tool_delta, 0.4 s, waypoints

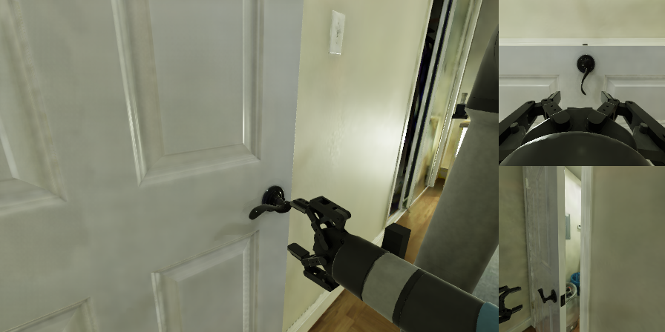R 83 247 399, -58 0 81, 0 100 0, 85. Camera 351, 0 32 95, 100 0 0

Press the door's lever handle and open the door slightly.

done
